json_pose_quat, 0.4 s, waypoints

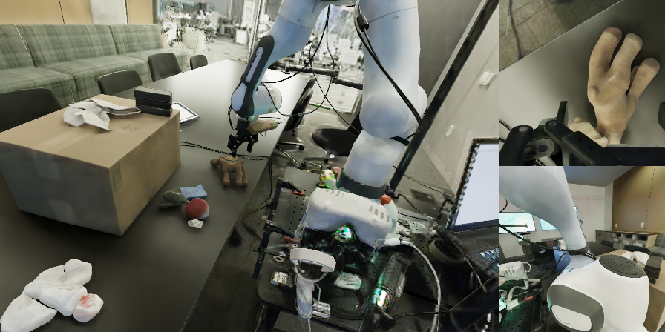R 410 -252 135, 0 0 -100, 50 87 0, 87. Camera 199 652 664, 15 -83 -53, -95 -28 16
{"arm": {"position": [0.410, -0.252, 0.135], "rotation": [0.003, -0.259, -0.966, -0.001], "gripper": 0.087}}

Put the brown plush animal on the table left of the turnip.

{"arm": {"position": [0.416, -0.255, 0.131], "rotation": [0.001, -0.262, -0.965, 0.001], "gripper": 0.088}}
